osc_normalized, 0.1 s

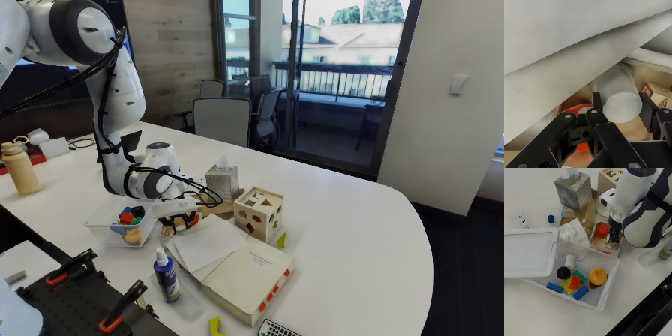R 512 76 52, 9 1 -100, -69 73 -6, 40. Camera 8 -525 666, 77 45 -45, 50 -87 -1

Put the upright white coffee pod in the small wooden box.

[0.000, 0.002, -0.001, 0.000, 0.000, 0.000, 1.00]
